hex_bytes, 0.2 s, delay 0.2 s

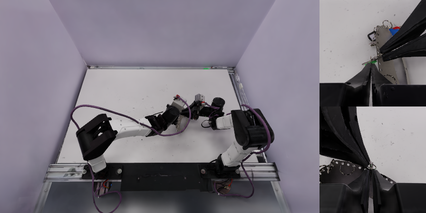R 129 738 408, -98 5 17, 17 3 99, 2. L 93 744 402, 48 48 73, 83 1 -55, 3. Camera 854, 0 86 52, 100 0 0

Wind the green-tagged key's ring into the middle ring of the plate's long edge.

7FB8148007E57F481CFFF8067FB8007F98337E9FFF
